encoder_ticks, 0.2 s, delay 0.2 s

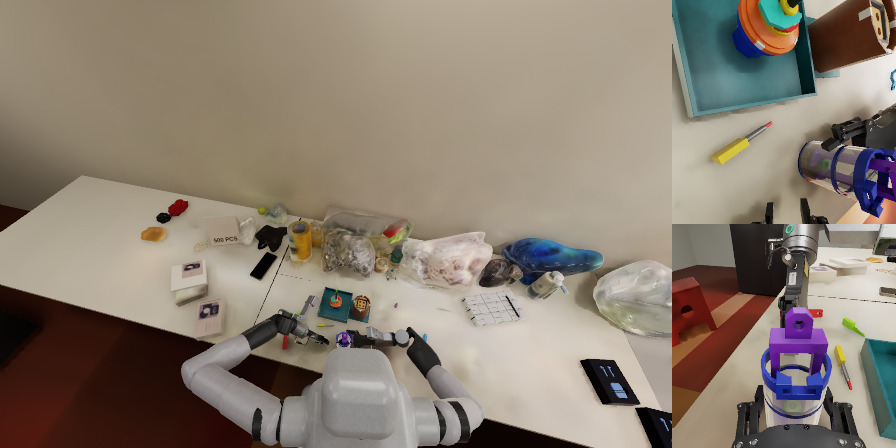R joints 8 37 -40 -85 23 -14 56, 303 10 48, 0 97 -26, 100 0 0, 62. L joints -55 61 88 -106 -114 47 8, 305 105 43, -7 -60 -80, -32 -75 59, 29. Camera -42 72 1269, 65 -1 -76, 0 -100 2
2135,2472,1593,1081,2305,1893,2683,62,1417,2746,3047,845,748,2578,2138,29

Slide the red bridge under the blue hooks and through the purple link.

2135,2472,1593,1081,2305,1893,2683,51,1495,2920,3073,649,848,2342,2226,30
